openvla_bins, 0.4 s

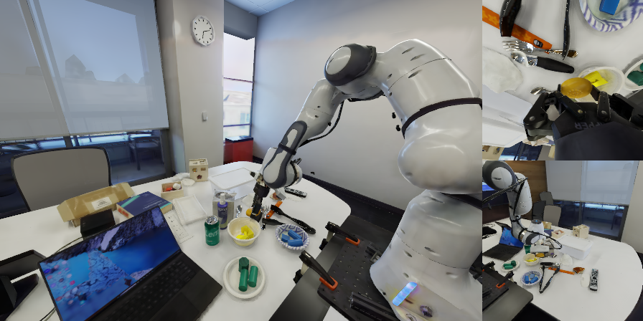R 58 257 826, -30 90 32, -13 29 -95, 73. Camera 612, 3 -94 -34

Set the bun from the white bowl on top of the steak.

152 116 165 132 167 146 93
